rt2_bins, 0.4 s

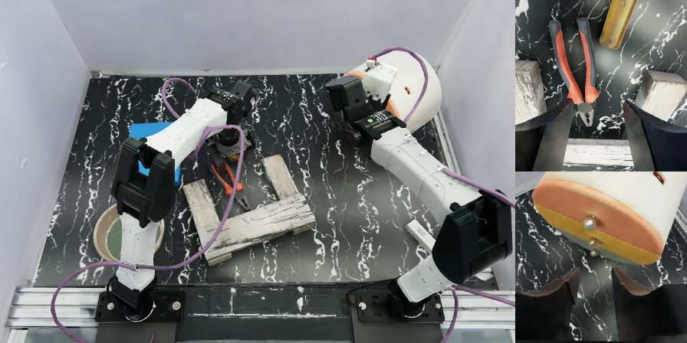R 408 -220 234, 78 -43 -45, -48 -88 1, 39. L 367 98 91, 25 9 -96, 47 -88 4, 57. Camera -172 33 944, 50 0 -86, 1 -100 0

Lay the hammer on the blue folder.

0 128 128 128 128 128 128 144 195 137 122 148 95 92 100
